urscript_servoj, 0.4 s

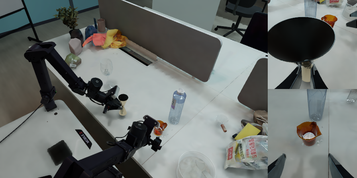R joints 14 50 13 6 2 2, 284 -243 79, 81 18 -55, 20 -98 -2, 76. L joints -48 93 33 34 0 2, 281 -14 75, 58 -67 -46, -76 -65 0, 18. Camera -101 -564 838, 47 55 -69, 76 -65 0
servoj([0.2436, 0.8748, 0.2333, 0.0988, 0.0307, 0.0280]) # right
rq_move(35) # right
servoj([-0.8452, 1.6221, 0.5729, 0.5938, 0.0013, 0.0321]) # left
rq_move(201) # left

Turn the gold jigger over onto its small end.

rq_move(34) # right
servoj([-0.8480, 1.6194, 0.5706, 0.6228, -0.0064, 0.0228]) # left
rq_move(255) # left
